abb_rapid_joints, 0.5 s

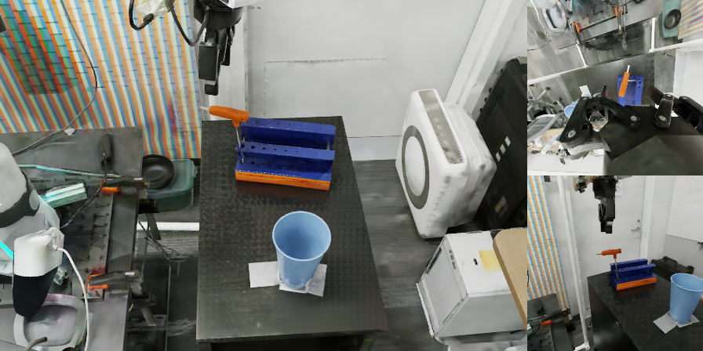R joints 2 -20 17 -137 0 113 30, 395 125 236, -7 -11 -99, 21 97 -12, 88. Camera 437 -536 804, 4 62 -78, 100 -5 1
MoveAbsJ [2.3,-19.6,16.8,-137.3,0.0,113.2,30.4], vmax, fine, tool0;
g_MoveTo 88.3;

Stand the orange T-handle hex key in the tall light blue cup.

MoveAbsJ [0.4,-23.1,16.7,-142.7,1.7,123.5,40.8], vmax, fine, tool0;
